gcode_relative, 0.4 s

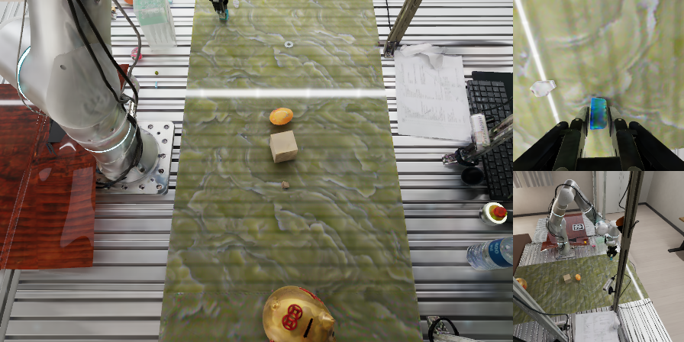R 236 504 31, 0 -1 -100, -17 -99 1, 20. Camera 355 -355 830, -1 36 -93, 100 1 0

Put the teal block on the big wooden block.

G91 G1 X25.5 Y-68.9 Z63.8 A0.0 B-0.3 C2.1 S0.3
